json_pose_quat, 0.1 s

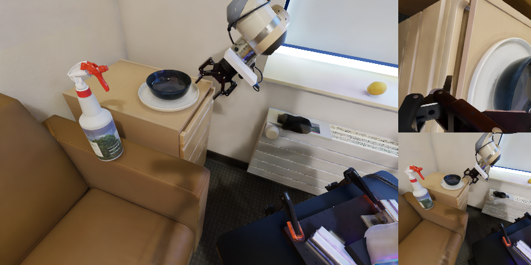R 646 171 87, 12 64 -76, 41 66 63, 89. Camera 58 423 487, 66 -27 -70, -33 -94 6
{"arm": {"position": [0.646, 0.171, 0.087], "rotation": [0.016, -0.219, -0.912, -0.347], "gripper": 0.089}}

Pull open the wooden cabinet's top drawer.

{"arm": {"position": [0.601, 0.159, 0.047], "rotation": [-0.035, -0.226, -0.852, -0.470], "gripper": 0.090}}
